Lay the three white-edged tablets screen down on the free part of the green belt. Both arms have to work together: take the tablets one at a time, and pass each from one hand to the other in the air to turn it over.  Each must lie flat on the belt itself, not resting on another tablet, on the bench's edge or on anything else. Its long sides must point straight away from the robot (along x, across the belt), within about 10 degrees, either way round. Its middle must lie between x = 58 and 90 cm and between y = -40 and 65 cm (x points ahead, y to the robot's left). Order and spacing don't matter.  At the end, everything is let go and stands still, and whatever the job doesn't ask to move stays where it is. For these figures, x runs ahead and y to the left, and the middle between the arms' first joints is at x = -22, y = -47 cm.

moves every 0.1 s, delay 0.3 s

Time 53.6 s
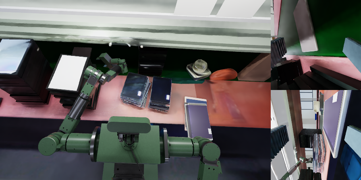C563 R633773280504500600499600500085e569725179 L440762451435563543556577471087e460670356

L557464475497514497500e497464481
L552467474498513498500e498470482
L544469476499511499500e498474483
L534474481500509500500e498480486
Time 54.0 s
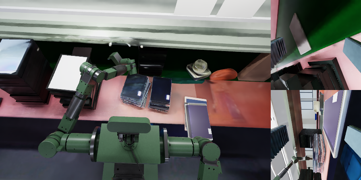C563 R633773280504500600499600500085e569725179 L466747439449570550553571454087e459653349

L525482485500508500500e498486490
L514489491500505500500e499491494
L505496497e500497498
hold
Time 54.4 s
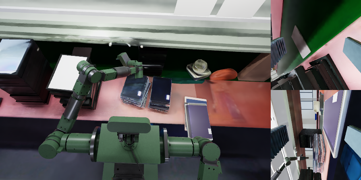C563 R633773280504500600499600500085e569725179 L480738431456571555547570447087e458645344

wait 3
L505502497499500499500e499501501
L516507490496500495500e497503504
L530513480492500490500e494505508
L544516470489499486500e491508512
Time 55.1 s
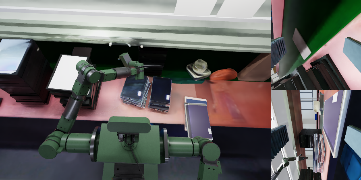C563 R633773280504500600499600500085e569725179 L482736429458571556545570445087e457643343

L555516460485499483500e488511515
L563512451482499479500e485513517
L567502444479499476500e482515519
L567489440476499475500e481518521
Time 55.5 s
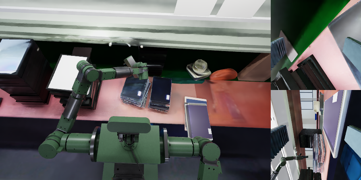C563 R633773280504500600499600500085e569725179 L500742415473586542557550435087e453646348

L564475439473498474500e480521521
L557461441471498473500e479524521
L548448447470499473500e478526521
L536436455471500474500e479527519
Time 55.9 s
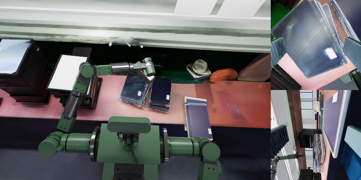C563 R633773280504500600499600500085e569725179 L524739392502599512567508427087e447652355

L523430466472500475500e479527517
L512429476473501477500e481527515
L502433485476501479500e483526513
L494440494480501481500e483523511
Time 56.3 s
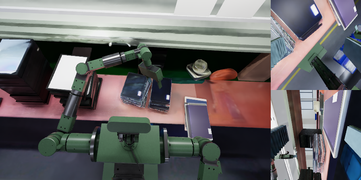C563 R633773280504500600499600500085e569725179 L543711368542583464558445440087e437664365

L490451500484501484500e487519508
L490464501488501488500e491514506
L493480502493501494500e495508503
L498494501498500498500e499502501
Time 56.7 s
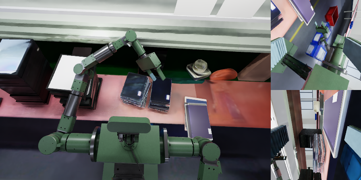C563 R633773280504500600499600500085e569725179 L541685365560553441538415462087e431673370

hold
hold
hold
hold
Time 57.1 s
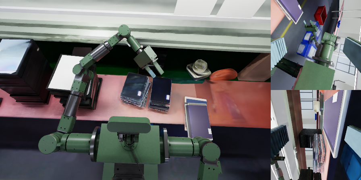C563 R633773280504500600499600500085e569725179 L540679366563546437533411468087e429676371

R497511514e500513504
R492534547e500543516
R488544573500501500500e499564528
R490531564e499552526
R496511529e500523513
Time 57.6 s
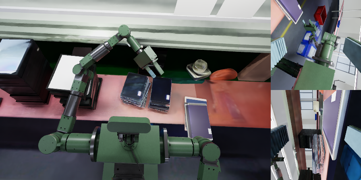C563 R632779288505501600499600499085e569732182 L540679366563546437533411468087e429676371

R499501506
hold
hold
hold
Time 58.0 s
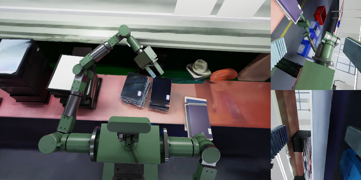C563 R630787305505500600500600500085e569746188 L540679366563546437533411468087e429676371

R500500500500500500460
R500500500500500500460
R500500500500500500460
R500500500500500500460
R500500500500500500462
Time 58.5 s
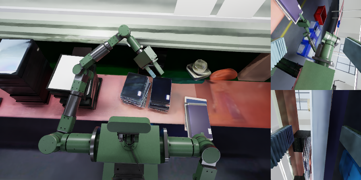C563 R630787305505500600500600500060e569746188 L540679366563546437533411468087e429676371

R500500500500500500480
R500500500500500500489
R500500500500500500489
R500500500500500500489
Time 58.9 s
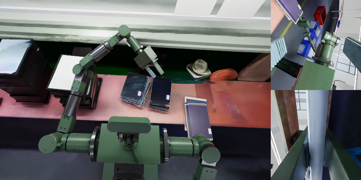C563 R630788305505500600500600500012e569746188 L540679366563546437533411468087e429676371

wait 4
R500496500
R500493500
R500488500
R500483500e491495499
R500476500e490493499
R500472500
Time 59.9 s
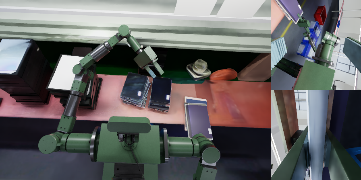C563 R630786305506502600500600498012e569744187 L540679366563546437533411468087e429676371

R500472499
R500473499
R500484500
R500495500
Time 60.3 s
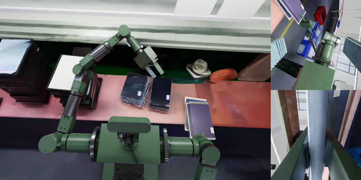C563 R630775305505502600500600498012e567741186 L540679366563546437533411468087e429676371

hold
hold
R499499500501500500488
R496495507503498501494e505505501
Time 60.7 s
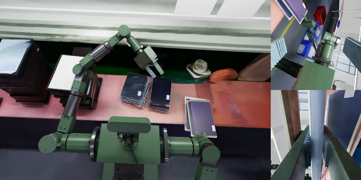C563 R630772304506502600500600498013e566738185 L540679366563546437533411468087e429676371

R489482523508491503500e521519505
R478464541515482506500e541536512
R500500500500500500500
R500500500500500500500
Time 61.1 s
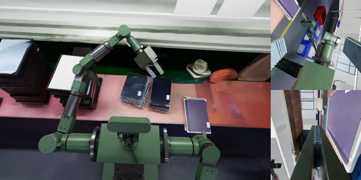C563 R628767309500495600497600505000e568740185 L540679366563546437533411468087e429676371

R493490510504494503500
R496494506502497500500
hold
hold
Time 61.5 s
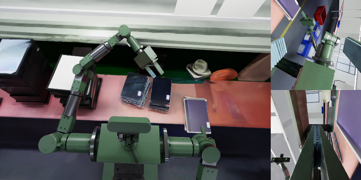C563 R625761315491487599493599513000e574745186 L540679366563546437533411468087e429676371

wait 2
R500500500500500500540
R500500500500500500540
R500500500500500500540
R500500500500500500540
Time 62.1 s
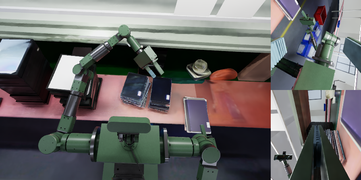C563 R625761315491487599493599512013e576746187 L540679366563546437533411468087e429676371

R500500500500500500536
R500500500500500500518
hold
hold
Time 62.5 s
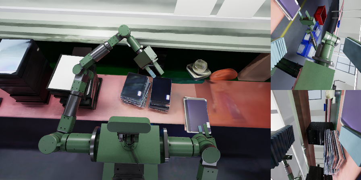C563 R625761315491487599493599512082e576746187 L540679366563546437533411468087e429676371

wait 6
R496498504501498499500e503505502
R484491516504492496500e512515508
R469483528507485491500e525529516
R456477535509478486500e536539525
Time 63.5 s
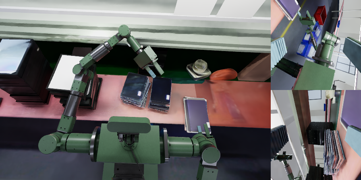C563 R625761315491487599494599512086e578749188 L540679366563546437533411468087e429676371

R447474538511474481500e546547536
R443476536511472476500e554549548
R445482531511473470500e559546558
R453489527511476465500e562540567
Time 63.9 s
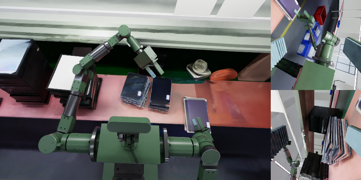C563 R608753329458482589508597524086e592762198 L540679366563546437533411468087e429676371

R467497527509480463500e563531574
R484501528509485462500e562520576
R500502530509491461500e559508574
R514501532508498464500e552499567
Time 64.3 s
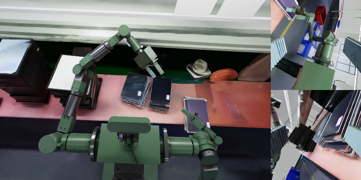C563 R589748341427499568536584541086e614777219 L540679366563546437533411468087e429676371

R524498532507502469500e543492557
R528494528506504474500e536488547
R524492521505505481500e526489533
R515494512503503489500e515493519
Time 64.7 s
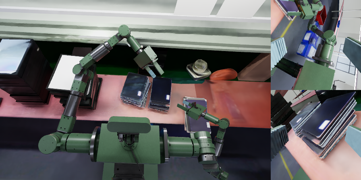C563 R592750355432538562572546552086e639780248 L540679366563546437533411468087e429676371

R506497504501501496500e506497507
hold
hold
hold
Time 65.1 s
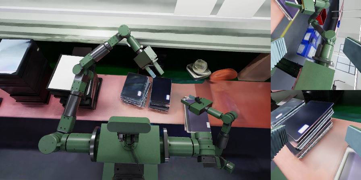C563 R599747360442547567582529550086e648777259 L540679366563546437533411468087e429676371

hold
R501504503498501500500e500501504
R504515511495502498500e501501513
R509527521490504494500e503500525
R515537529486506491500e505498537
R521541533484508489500e505495543
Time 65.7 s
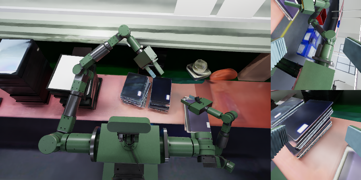C563 R600750362444550566583530548086e649776263 L540679366563546437533411468087e429676371

R527543534482511486500e506492547
R535540534482514483500e507488549
R541531531484516483500e507485546
R543521526486516483500e507483541
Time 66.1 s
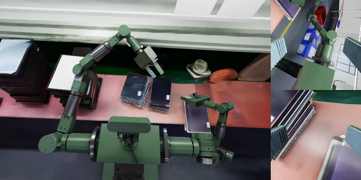C563 R608766373459571558591527532086e651775276 L540679366563546437533411468087e429676371

R541514519488515485500e506483534
R534508513492512488500e505487524
R520503507496508493500e503492513
R507500503499503497500e501497505
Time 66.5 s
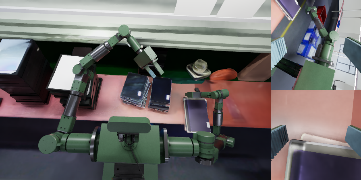C563 R626780384490590543600509504086e655769294 L540679366563546437533411468087e429676371

hold
hold
hold
hold
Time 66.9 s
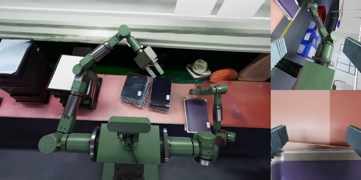C563 R633781387503593538600500494086e656766300 L540679366563546437533411468087e429676371

R500506499
R501512499
R501514499
R500509500
R500507499
R500508498
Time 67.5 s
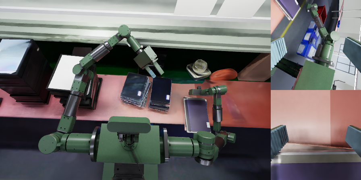C563 R634784387503592538600500493086e656767298 L540679366563546437533411468087e429676371

R499505492
R500502487
R500501487
R500500487
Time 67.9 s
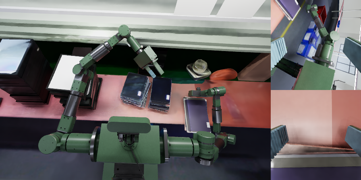C563 R634787386503592538600500493086e656768295 L540679366563546437533411468087e429676371

R500500487
R500501486
R500501486
R500501486
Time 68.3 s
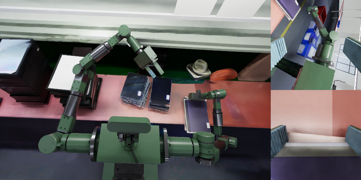C563 R634787380503592539600499493086e658768290 L540679366563546437533411468087e429676371

R499501486
R499501485
R500500485
R500500486
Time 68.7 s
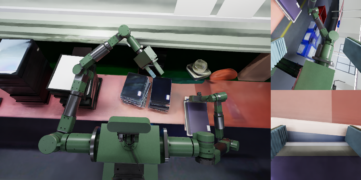C563 R633787375503592539600499493086e659768285 L540679366563546437533411468087e429676371

R500491494
R500481502
R500467501
R500456497
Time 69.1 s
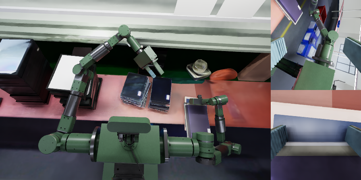C563 R633787369503592538600499493086e660767282 L540679366563546437533411468087e429676371

R500457492e516476523
R500463486e520472514
R501480491
R500495499
